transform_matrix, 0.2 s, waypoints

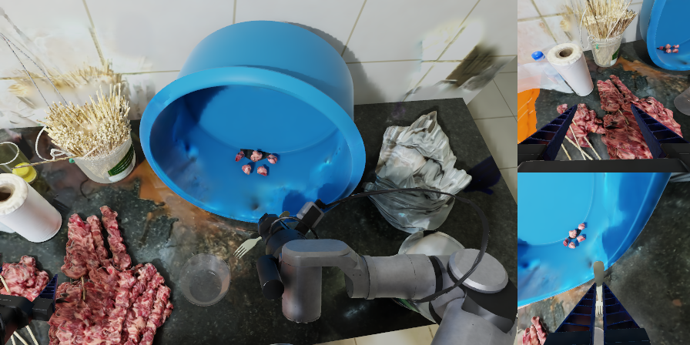R 408 -186 130, 63 -11 -77, -62 -67 -41, 12. L 343 331 196, 80 -19 -58, -25 -97 -2, 103. Camera 152 -9 959, 43 -17 -89, -15 -98 12
right matrix: 0.472 -0.621 0.626 0.408 -0.733 -0.671 -0.113 -0.186 0.490 -0.406 -0.771 0.130; gripper: 0.012
left matrix: 0.554 -0.247 0.795 0.343 -0.162 -0.969 -0.188 0.331 0.817 -0.025 -0.576 0.196; gripper: 0.103

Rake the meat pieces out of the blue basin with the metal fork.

right matrix: 0.547 -0.457 0.701 0.439 -0.516 -0.844 -0.147 -0.181 0.659 -0.281 -0.698 0.160; gripper: 0.000
